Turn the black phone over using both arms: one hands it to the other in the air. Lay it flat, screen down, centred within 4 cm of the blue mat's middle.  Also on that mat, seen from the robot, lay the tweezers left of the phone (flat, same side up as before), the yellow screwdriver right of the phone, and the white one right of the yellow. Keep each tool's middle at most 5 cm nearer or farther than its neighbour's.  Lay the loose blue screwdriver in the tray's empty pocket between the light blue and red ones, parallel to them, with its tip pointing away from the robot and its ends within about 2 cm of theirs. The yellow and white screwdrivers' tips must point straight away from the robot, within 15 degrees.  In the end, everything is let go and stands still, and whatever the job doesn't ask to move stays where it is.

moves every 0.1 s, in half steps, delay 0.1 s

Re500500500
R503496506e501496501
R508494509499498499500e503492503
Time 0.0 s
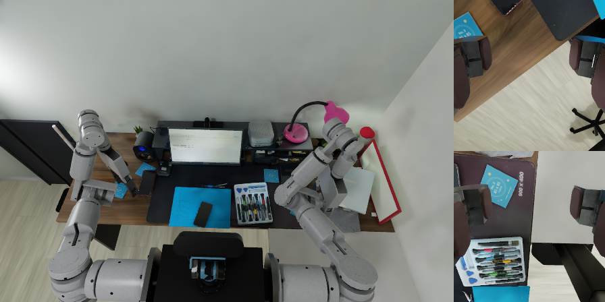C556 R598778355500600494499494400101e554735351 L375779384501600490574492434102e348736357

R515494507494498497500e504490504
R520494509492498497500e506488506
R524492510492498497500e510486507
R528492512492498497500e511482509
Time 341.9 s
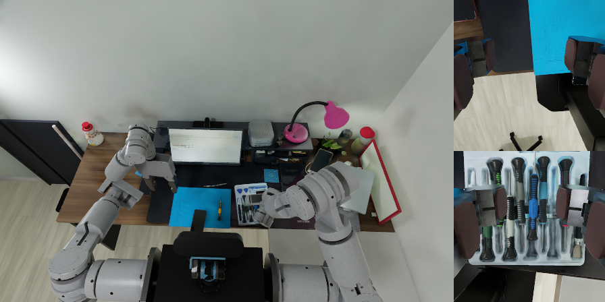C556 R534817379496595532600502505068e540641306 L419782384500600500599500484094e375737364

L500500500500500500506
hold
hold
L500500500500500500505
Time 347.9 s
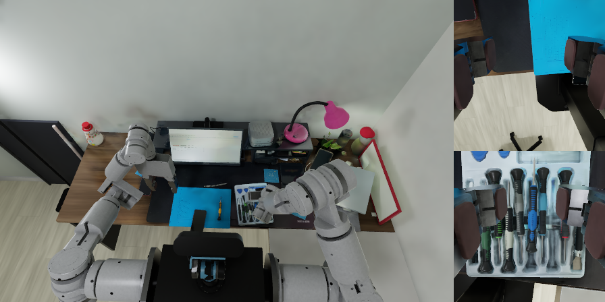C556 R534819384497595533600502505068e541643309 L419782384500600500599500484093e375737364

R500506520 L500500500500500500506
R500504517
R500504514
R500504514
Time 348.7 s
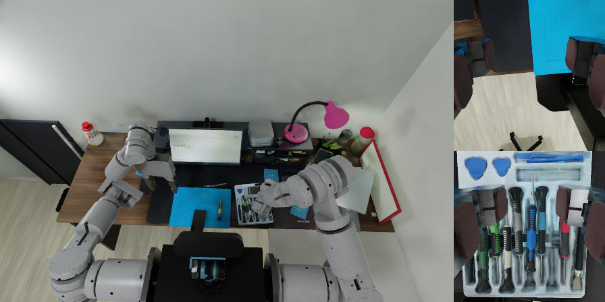C556 R534820391497595532600502505068e543645315 L419782384500600500599500484095e375737364

R500502508
R500502508
R500502508
R500502506 L500500500500500500505
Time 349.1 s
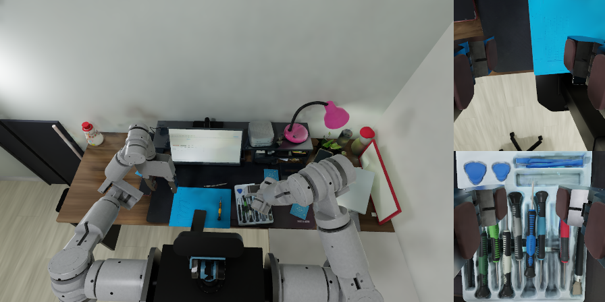C556 R534821393497595532600502505068e543646316 L419782384500600500599500484095e375737364

R500502506
R500502506
L500500500500500500506
R500502503
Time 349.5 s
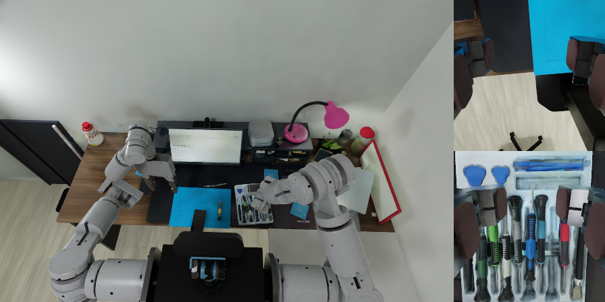C556 R534821394497595532600502505068e544646317 L419782384500600500599500484096e375737364

R500500506
R500500506 L500500500500500500507
R499502504
R500502503
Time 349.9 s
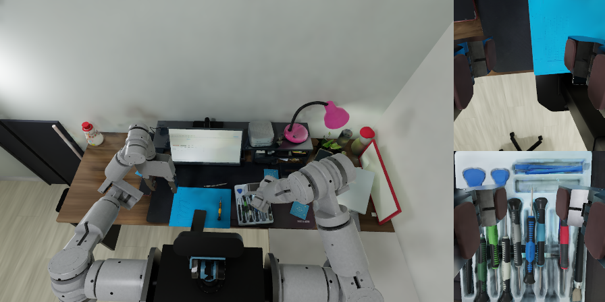C556 R534821395497595532600502505068e544647318 L419782384500600500599500484093e375737364

R500502503 L500500500500500500505
R500500506
R500502506
R499502504 L500500500500500500505
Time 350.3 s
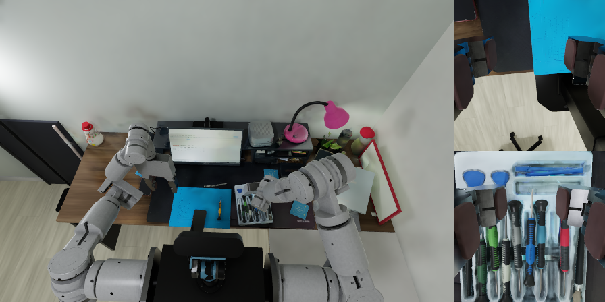C556 R534821396497595532600502505068e544647319 L419782384500600500599500484095e375737364

hold
hold
hold
hold
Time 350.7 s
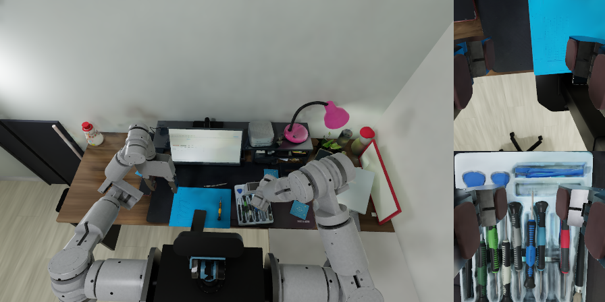C556 R534822396497595532600502505068e545647319 L419782384500600500599500484094e375737364

hold
hold
hold
L500500500500500500505
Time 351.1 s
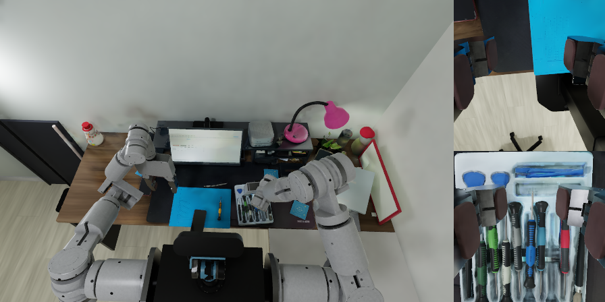C556 R534822396497595532600502505068e545647319 L419782384500600500599500484095e375737364

hold
hold
L500500500500500500506
hold
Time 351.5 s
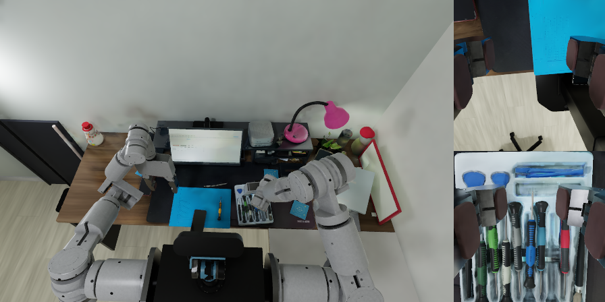C556 R534822396497595532600502505068e545647319 L419782384500600500599500484096e375737364

hold
L500500500500500500507
hold
hold
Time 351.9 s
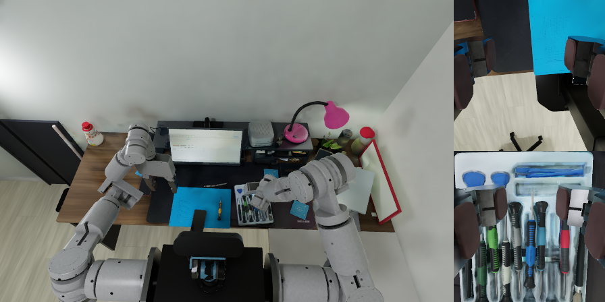C556 R534822396497595532600502505068e545647319 L419782384500600500599500484093e375737364

L500500500500500500506
hold
hold
hold
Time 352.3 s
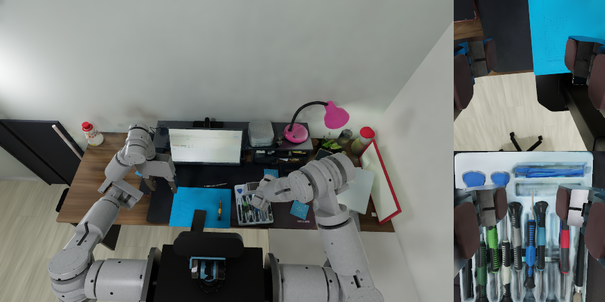C556 R534822396497595532600502505068e545647319 L419782384500600500599500484096e375737364

hold
hold
hold
hold
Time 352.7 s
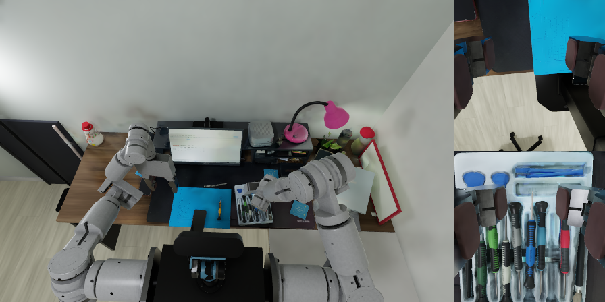C556 R534822396497595532600502505068e545647319 L419782384500600500599500484095e375737364

hold
hold
hold
L500500500500500500505
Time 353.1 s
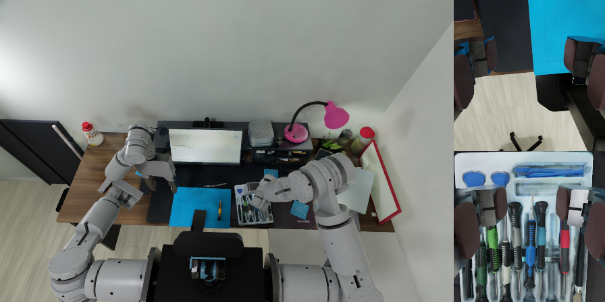C556 R534822396497595532600502505068e545647319 L419782384500600500599500484095e375737364

hold
hold
L500500500500500500506
hold
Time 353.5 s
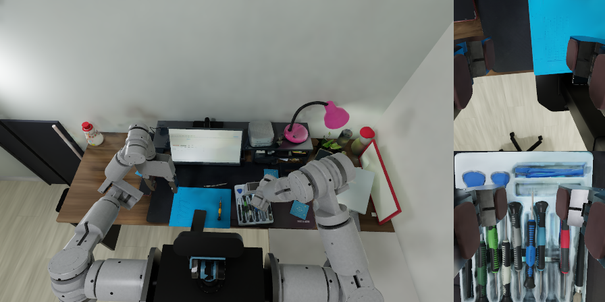C556 R534822396497595532600502505068e545647319 L419782384500600500599500484096e375737364

hold
L500500500500500500507
hold
hold
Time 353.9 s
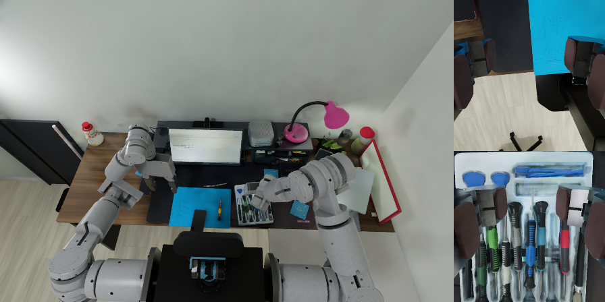C556 R534822396497595532600502505068e545647319 L419782384500600500599500484093e375737364

L500500500500500500506
hold
hold
hold
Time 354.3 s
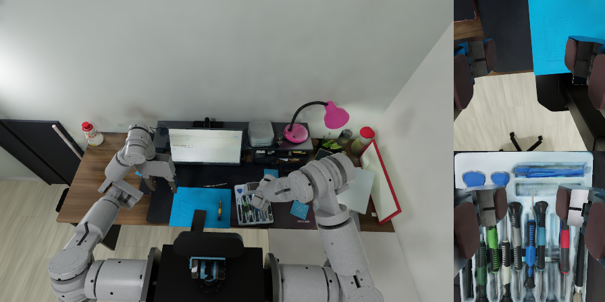C556 R534822396497595532600502505068e545647319 L419782384500600500599500484096e375737364

hold
hold
hold
hold
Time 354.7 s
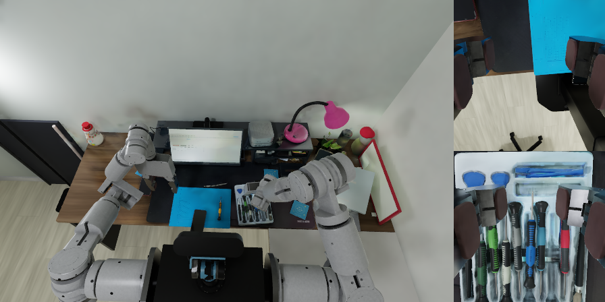C556 R534822396497595532600502505068e545647319 L419782384500600500599500484095e375737364

hold
hold
hold
L500500500500500500505
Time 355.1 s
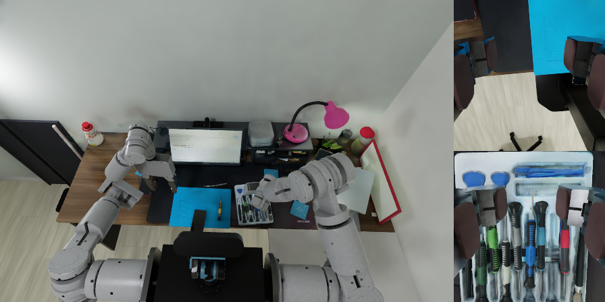C556 R534822396497595532600502505068e545647319 L419782384500600500599500484095e375737364

hold
hold
L500500500500500500506
hold
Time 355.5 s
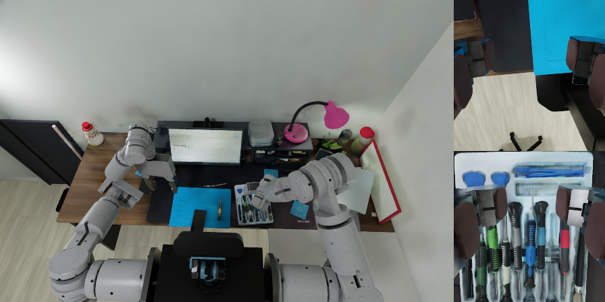C556 R534822396497595532600502505068e545647319 L419782384500600500599500484096e375737364

hold
L500500500500500500507
hold
hold
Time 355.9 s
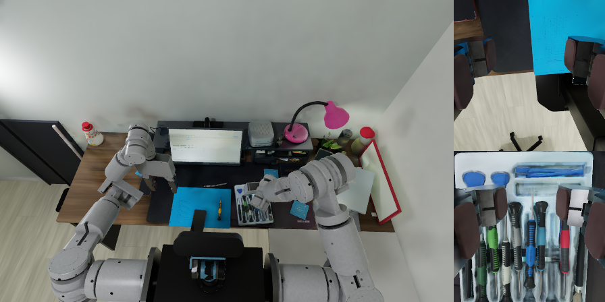C556 R534822396497595532600502505068e545647319 L419782384500600500599500484093e375737364

L500500500500500500505
hold
hold
L500500500500500500505
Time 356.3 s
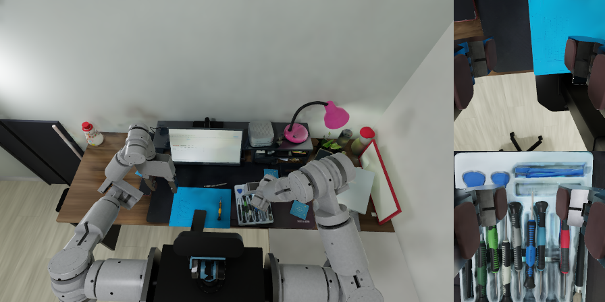C556 R534822396497595532600502505068e545647319 L419782384500600500599500484095e375737364

hold
hold
hold
hold
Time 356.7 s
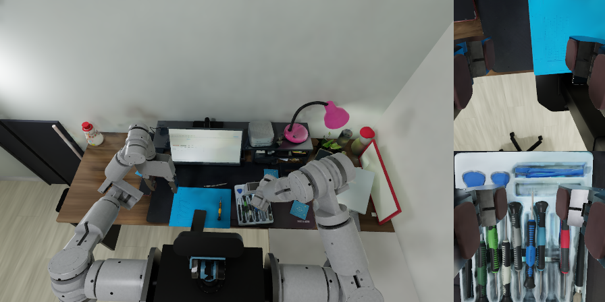C556 R534822396497595532600502505068e545647319 L419782384500600500599500484095e375737364

hold
hold
hold
L500500500500500500505
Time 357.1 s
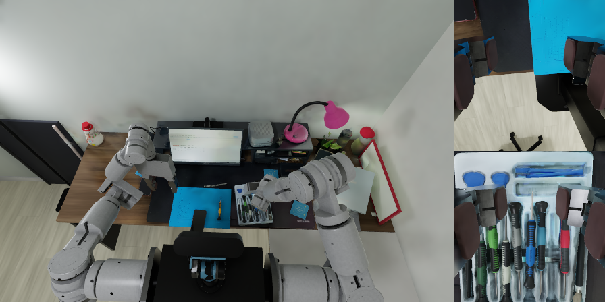C556 R534822396497595532600502505068e545647319 L419782384500600500599500484095e375737364

hold
hold
L500500500500500500506
hold
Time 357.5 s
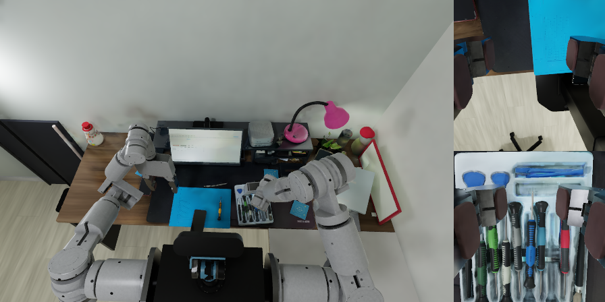C556 R534822396497595532600502505068e545647319 L419782384500600500599500484096e375737364

hold
L500498500500500500507
hold
hold
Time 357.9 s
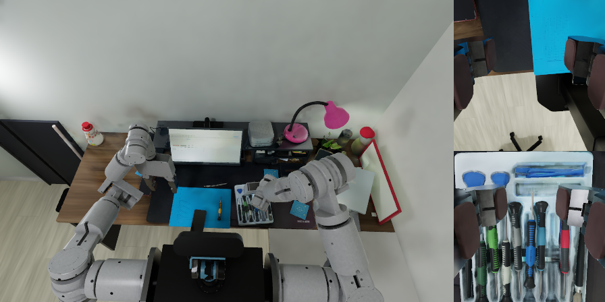C556 R534822396497595532600502505068e545647319 L419782384500600500599500484093e375737364

L500500500500500500505
hold
hold
L500500500500500500505
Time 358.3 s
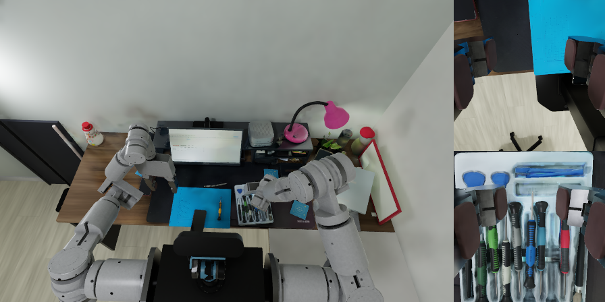C556 R534822396497595532600502505068e545647319 L419782384500600500599500484095e375737364

hold
hold
R500500500500500500460
R501500501500500500460
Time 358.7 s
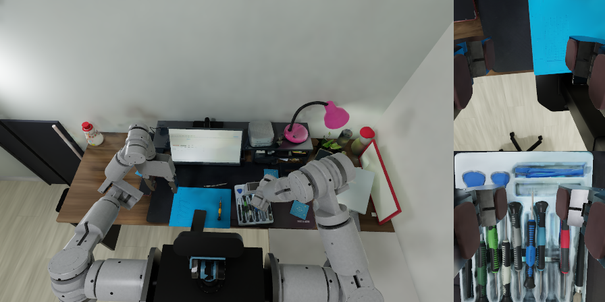C556 R534822396497595532600502505047e545647319 L419782384500600500599500484094e375737364

R501500501500500500492
R500500500500500500494
R500500500500500500505
L500500500500500500505
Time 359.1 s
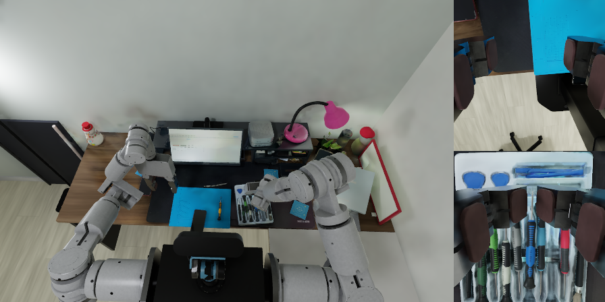C556 R534822396497595532600502505018e545647319 L419782384500600500599500484095e375737364

hold
hold
L500500500500500500507
hold
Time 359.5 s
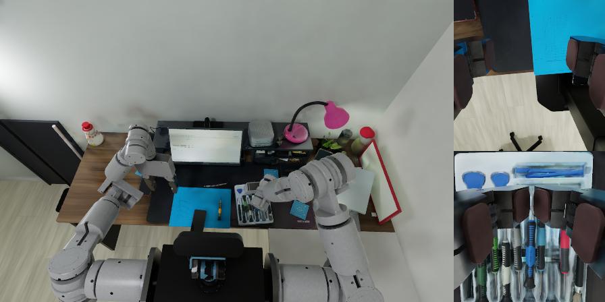C556 R534822396497595532600502505018e545647319 L419782384500600500599500484096e375737364

hold
L500500500500500500506
hold
hold
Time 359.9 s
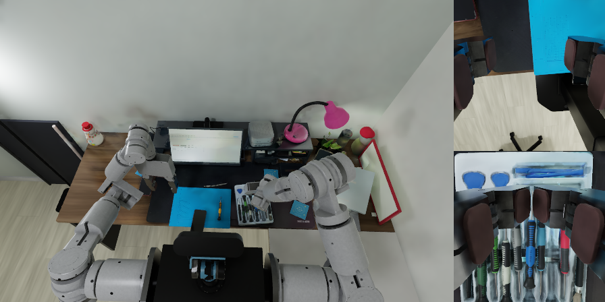C556 R534822396497595532600502505018e545647319 L419782384500600500599500484093e375737364

L500500500500500500505
hold
hold
L500500500500500500505
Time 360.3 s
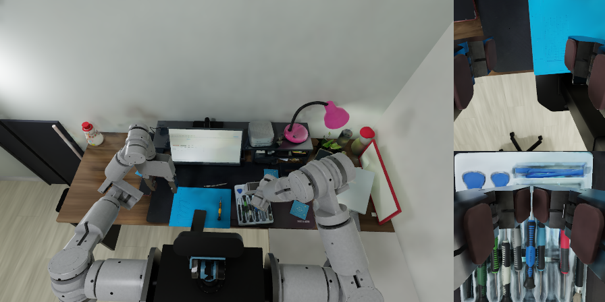C556 R534822396497595532600502505017e545647319 L419782384500600500599500484095e375737364

hold
hold
hold
hold
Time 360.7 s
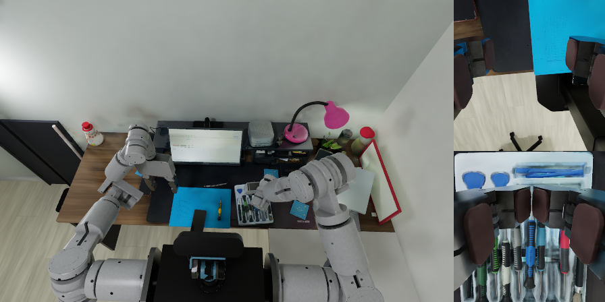C556 R534822396497595532600502505017e545647319 L419782384500600500599500484095e375737364

hold
hold
hold
L500500500500500500505
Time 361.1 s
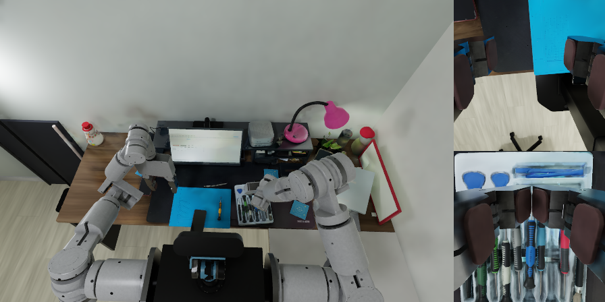C556 R534822396497595532600502505017e545647319 L419782384500600500599500484095e375737364

hold
hold
L500500500500500500506
hold
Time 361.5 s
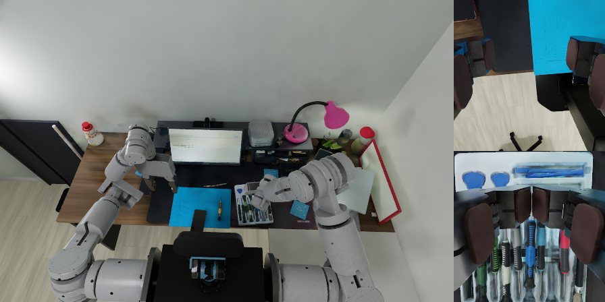C556 R534822396497595532600502505018e545647319 L419782384500600500599500484096e375737364

hold
L500500500500500500507
hold
hold
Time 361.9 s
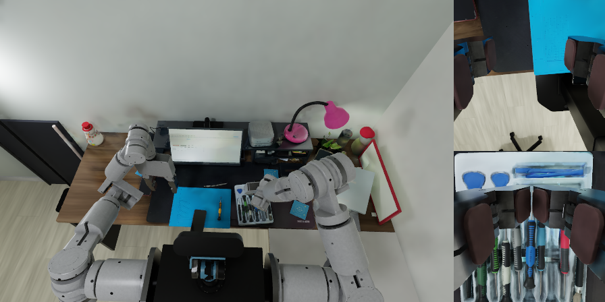C556 R534822396497595532600502505018e545647319 L419782384500600500599500484093e375737364

L500500500500500500505
hold
hold
L500500500500500500505
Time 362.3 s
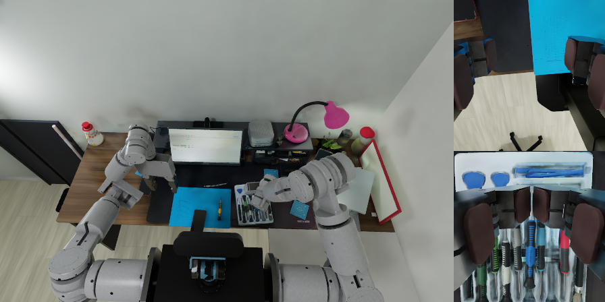C556 R534822396497595532600502505018e545647319 L419782384500600500599500484095e375737364

hold
hold
hold
hold
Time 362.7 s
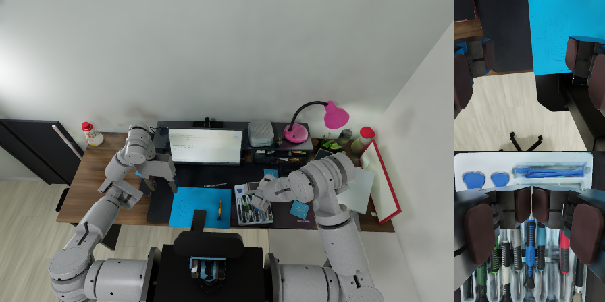C556 R534822396497595532600502505018e545647319 L419782384500600500599500484095e375737364

R500502500
R501504499
R501504499
R500504500500502500500 L500500500500500500505
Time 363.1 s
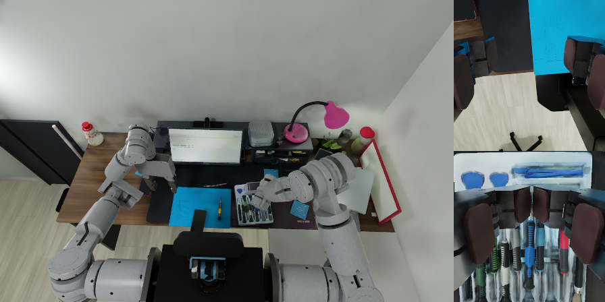C556 R534822396497594533600502505018e545648319 L419782384500600500599500484095e375737364

R500506500
R500504500
R500504500 L500500500500500500506
R500506500
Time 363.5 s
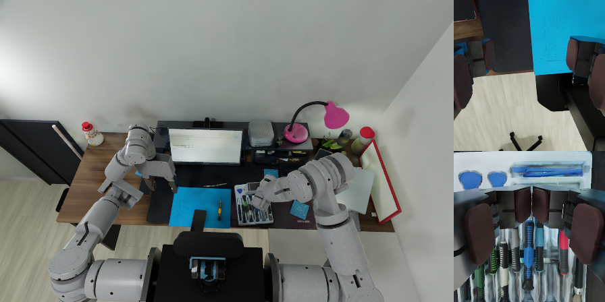C556 R535823396497595532600502504018e544648320 L419782384500600500599500484096e375737364

R501506501500502500500
R500504500 L500500500500500500507
R500504500
R500504500
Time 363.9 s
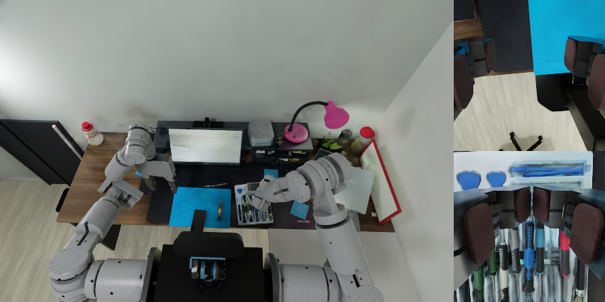C556 R535824396497595533600502503018e543649320 L419782384500600500599500484093e375737364

L500500500500500500505
hold
hold
L500500500500500500505
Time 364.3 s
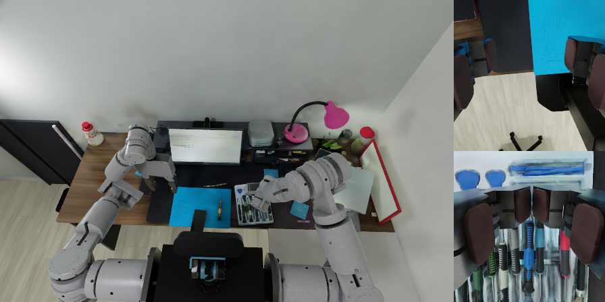C556 R535824396497595532600502503018e543649320 L419782384500600500599500484095e375737364

hold
hold
hold
hold
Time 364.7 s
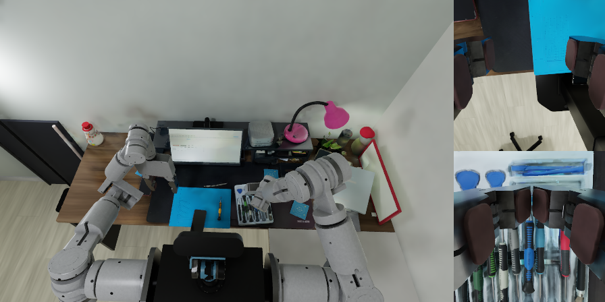C556 R535824396497595532600502503018e543649320 L419782384500600500599500484094e375737364

hold
hold
hold
L500500500500500500505
